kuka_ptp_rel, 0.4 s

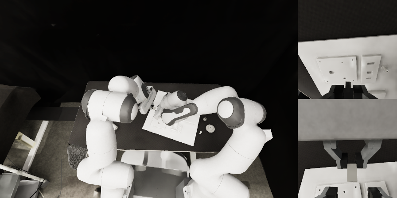R joints -29 36 50 -137 -20 178 7, 491 26 116, 17 48 -86, 94 -35 -1, 36. L joints -4 22 -9 -125 -39 136 -7, 506 68 116, -17 -46 -87, 94 -35 0, 11. Camera -145 49 1152, 57 4 -82, 7 -100 1

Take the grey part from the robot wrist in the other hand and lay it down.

R: PTP_REL {A1 -4.76, A2 -4.65, A3 0.06, A4 -3.14, A5 2.90, A6 -0.93, A7 5.68}
L: PTP_REL {A1 4.03, A2 0.93, A3 1.78, A4 0.92, A5 4.01, A6 -4.59, A7 6.40}
L: GRIP(0.0)
